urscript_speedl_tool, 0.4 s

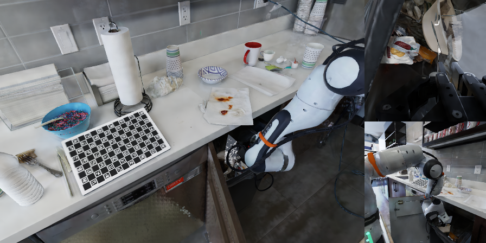R 261 819 678, -25 88 41, -77 -44 47, 16. Camera 525, -3 65 76, 100 5 0

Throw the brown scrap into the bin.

speedl(in_tool([-0.001, 0.001, -0.001, 0.00, 0.01, -0.01]), a=5)
rq_move(112)
